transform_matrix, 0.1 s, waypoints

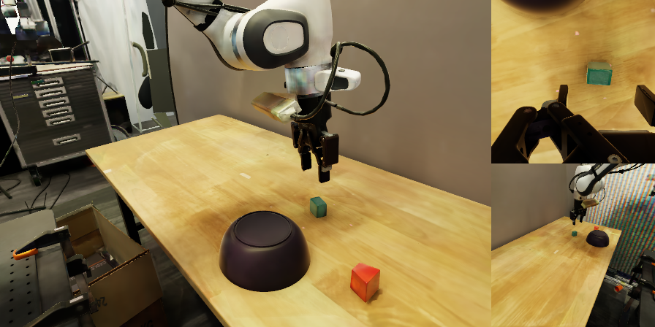R 688 -111 108, 3 -9 -100, 24 97 -8, 64. Camera 275 -526 409, 46 78 -43, 84 -54 -6
matrix: -0.970 0.243 0.029 0.688 0.239 0.967 -0.085 -0.111 -0.049 -0.076 -0.996 0.108; gripper: 0.064

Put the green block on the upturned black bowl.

matrix: -0.969 0.249 0.001 0.697 0.249 0.968 -0.023 -0.105 -0.007 -0.022 -1.000 0.100; gripper: 0.065
